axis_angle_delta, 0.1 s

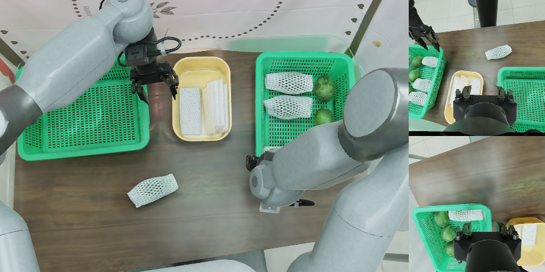R 314 -253 148, 29 -13 -95, 23 97 -7, 64. L 487 -10 224, -34 -12 -93, 0 99 -12, 66. Camera 134 -61 1325, 22 -3 -98, -15 -99 0

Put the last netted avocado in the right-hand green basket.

right position: -3.0 7.1 -0.8; rotation: 0.79 0.07 -0.61 5.3; gripper: 6.3
left position: 0.0 0.0 0.0; rotation: 0.42 0.58 -0.70 0.1; gripper: 6.5
